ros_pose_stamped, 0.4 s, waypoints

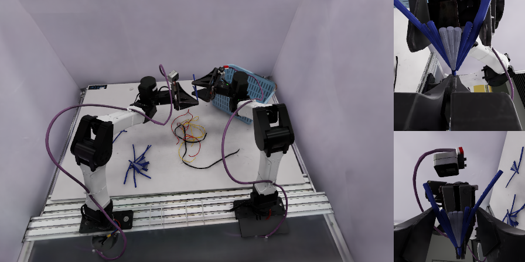R 446 -84 269, 41 91 5, 7 3 -100, 58. L 376 -80 258, 8 -100 -2, -17 -3 99, 3. Camera -186 -46 864, 57 -4 -82, -8 -100 -1
right_pose: {position: {x: 0.4462, y: -0.0841, z: 0.2689}, orientation: {x: -0.676, y: 0.127, z: -0.175, w: 0.705}}
right_gripper: {position: 0.0583}
left_pose: {position: {x: 0.3761, y: -0.0797, z: 0.2579}, orientation: {x: 0.712, y: -0.032, z: 0.088, w: 0.696}}
left_gripper: {position: 0.0030}

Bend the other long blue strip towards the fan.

right_pose: {position: {x: 0.4512, y: -0.0879, z: 0.2739}, orientation: {x: -0.667, y: 0.103, z: -0.215, w: 0.706}}
right_gripper: {position: 0.0532}
left_pose: {position: {x: 0.3757, y: -0.0799, z: 0.2580}, orientation: {x: 0.712, y: -0.032, z: 0.088, w: 0.696}}
left_gripper: {position: 0.0000}
